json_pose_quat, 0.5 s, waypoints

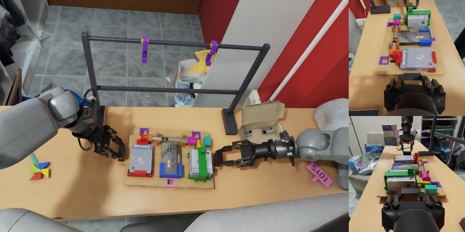R 349 -104 53, 14 87 -48, 99 -16 0, 46. L 405 234 55, -10 -57 -82, -99 16 0, 46. Camera 15 232 873, 53 -20 -83, -16 -98 14
{"right": {"position": [0.349, -0.104, 0.053], "rotation": [0.333, -0.655, -0.556, -0.389], "gripper": 0.046}, "left": {"position": [0.405, 0.234, 0.055], "rotation": [0.231, 0.617, -0.726, 0.194], "gripper": 0.046}}

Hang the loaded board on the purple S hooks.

{"right": {"position": [0.394, -0.105, 0.199], "rotation": [0.144, -0.517, -0.654, -0.534], "gripper": 0.030}, "left": {"position": [0.434, 0.235, 0.203], "rotation": [0.031, 0.542, -0.742, 0.394], "gripper": 0.030}}
